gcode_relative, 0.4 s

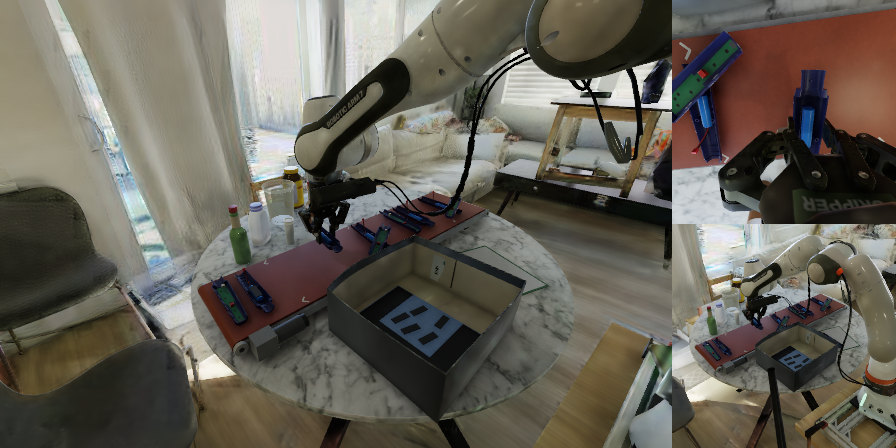R 697 118 105, 3 0 -100, 13 99 0, 37. Camera 118 510 510, 71 -53 -46, -60 -80 -3

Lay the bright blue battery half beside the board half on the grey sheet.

G91 G1 X-54.4 Y-66.2 Z21.2 A0.1 B0.1 C1.6 S0.0
